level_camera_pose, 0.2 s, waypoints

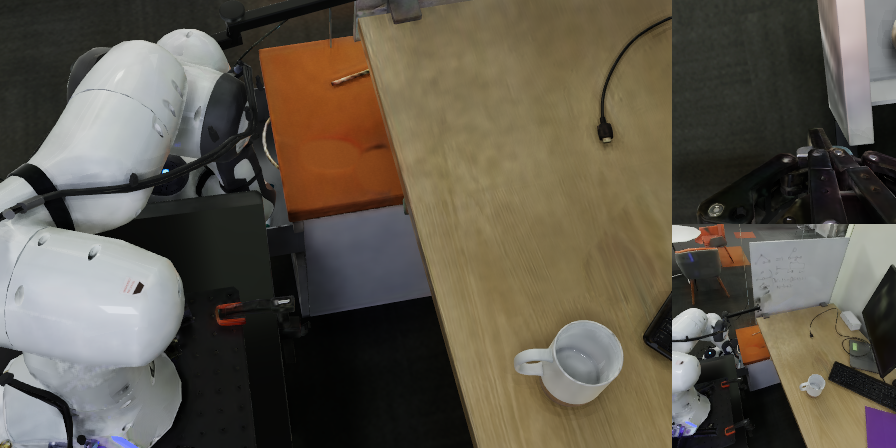R -306 1423 701, -14 99 10, 99 14 4, 0. Camera 1121, 0 88 47, 100 0 0
R424856425486599510599514504000

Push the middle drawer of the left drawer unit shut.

R424856425487599510599513504000
